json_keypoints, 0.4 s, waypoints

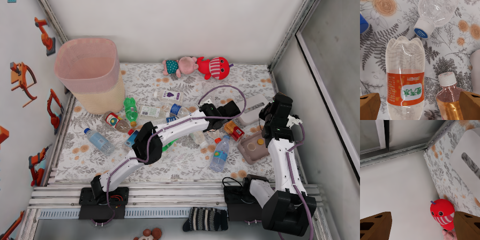R 326 -407 235, 81 -38 -44, -30 37 -88, 58. L 319 -169 105, 54 -10 -83, 35 -87 34, 74. Camera -167 4 958, 49 -2 -87, -1 -100 2
{"right": {"points": [228.4, -361.4, 287.8, 337.7, -421.6, 269.5, 314.2, -393.0, 200.9]}, "left": {"points": [254.4, -156.0, 205.0, 335.9, -209.7, 120.8, 302.8, -127.5, 89.0]}}

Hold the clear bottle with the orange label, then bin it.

{"right": {"points": [228.7, -362.1, 288.7, 338.4, -421.9, 270.0, 313.9, -392.8, 200.6]}, "left": {"points": [251.1, -160.6, 202.1, 332.9, -215.4, 118.5, 299.4, -132.1, 85.8]}}
